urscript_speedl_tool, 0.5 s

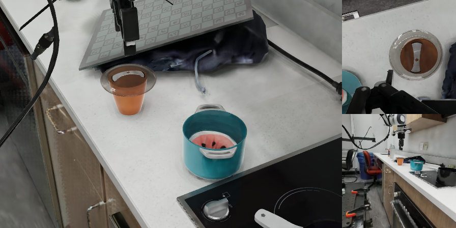R -87 522 908, 0 100 3, -26 -2 97, 88. Camera 683, 0 61 80, 100 0 0

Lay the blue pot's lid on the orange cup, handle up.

halt
